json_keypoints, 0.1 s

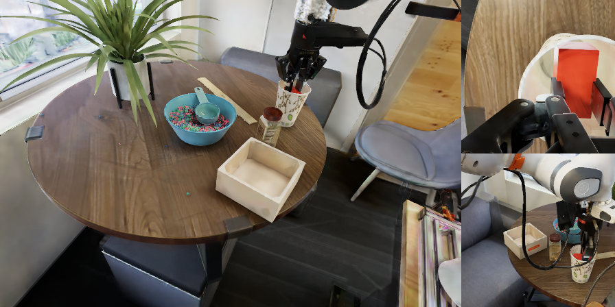R 569 -104 101, -2 1 -100, 64 77 -1, 27. Camera 423 523 399, 33 -67 -66, -85 -51 10
{"arm": {"points": [571.3, -105.2, 220.7, 554.1, -122.3, 100.9, 584.0, -86.4, 100.6]}}

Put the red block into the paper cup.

{"arm": {"points": [574.1, -105.3, 211.6, 567.8, -112.6, 91.5, 580.7, -97.3, 91.6]}}
